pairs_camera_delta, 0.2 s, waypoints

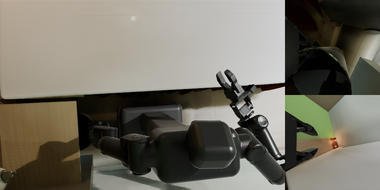R 403 -113 1342, -54 -82 -17, -40 7 92, 51. L -343 195 1847, -32 -12 94, -89 38 -26, 9. Camera 2147, 16 7 -99

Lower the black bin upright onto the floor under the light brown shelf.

R: position x=+0 y=+0 z=+0 rotation rx=-0.1 ry=+0.1 rz=+0.4 grip=+1 | L: position x=-1 y=+0 z=+0 rotation rx=+0.2 ry=+0.0 rz=-0.1 grip=-4
